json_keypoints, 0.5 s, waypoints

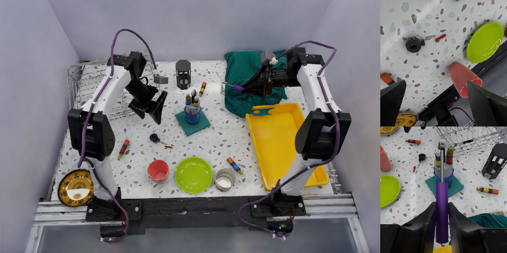R 366 -181 263, 12 97 -21, 99 -13 -1, 17. L 311 162 165, -10 -40 -91, -53 -76 39, 85. Camera -178 23 961, 49 -1 -87, -3 -100 0
{"right": {"points": [351.4, -297.0, 288.8, 347.8, -178.3, 263.2, 384.4, -183.0, 262.9]}, "left": {"points": [322.9, 210.1, 274.7, 283.4, 122.6, 185.5, 338.8, 202.1, 144.9]}}

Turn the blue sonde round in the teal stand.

{"right": {"points": [351.1, -296.9, 287.1, 355.6, -179.1, 262.5, 375.4, -181.5, 262.5]}, "left": {"points": [354.2, 201.3, 266.0, 296.1, 106.3, 196.8, 380.3, 148.7, 148.8]}}
